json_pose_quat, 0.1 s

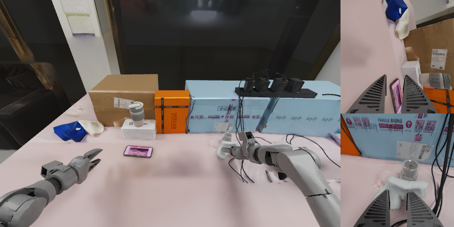R 582 -322 38, 70 14 -70, 19 -98 0, 46. L 485 369 100, 86 -10 -49, 46 -23 86, 46. Base. Camera 49 26 664, 82 -2 -58, -1 -100 1
{"right": {"position": [0.582, -0.322, 0.038], "rotation": [0.037, -0.917, -0.088, -0.388], "gripper": 0.046}, "left": {"position": [0.485, 0.369, 0.100], "rotation": [0.346, 0.694, 0.515, 0.366], "gripper": 0.046}, "base": [0.000, 0.000, 0.000]}

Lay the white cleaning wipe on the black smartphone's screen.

{"right": {"position": [0.586, -0.323, 0.036], "rotation": [0.035, -0.917, -0.089, -0.388], "gripper": 0.002}, "left": {"rotation": [0.347, 0.693, 0.515, 0.367], "gripper": 0.047}, "base": [0.000, 0.000, -0.001]}
